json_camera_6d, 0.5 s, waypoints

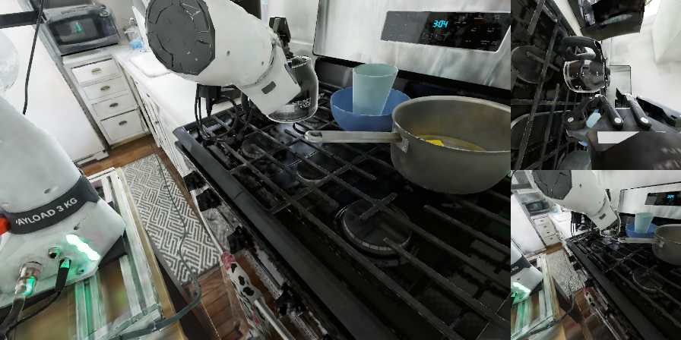R 62 -222 518, 38 -30 88, 12 -92 -36, 34. Camera 356, -13 -78 -61
{"arm": {"position": [0.062, -0.222, 0.518], "rotation": [-0.919, -0.240, 0.314, 0.117, -0.924, -0.364], "gripper": 0.034}}

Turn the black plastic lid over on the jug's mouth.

{"arm": {"position": [0.063, -0.223, 0.540], "rotation": [-0.909, -0.096, 0.405, -0.089, -0.905, -0.415], "gripper": 0.034}}
